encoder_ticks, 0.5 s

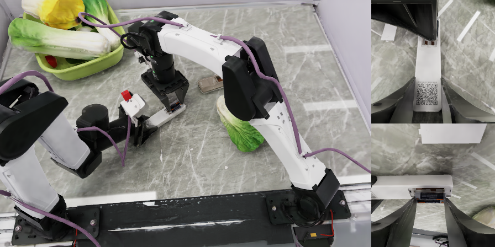R joints 43 143 130 -79 0 12, 317 10 42, -2 -1 -100, 53 -85 0, 43. L joints -32 105 13 73 23 7, 264 77 23, 55 -79 -29, -82 -57 0, 35. Camera -130 9 715, 48 -4 -87, -8 -100 0
2542,3680,3530,1154,2047,2184,43,1682,3242,2192,2882,2313,2128,35

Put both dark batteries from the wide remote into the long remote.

2542,3693,3539,1151,2044,2184,36,1683,3234,2194,2861,2313,2128,20
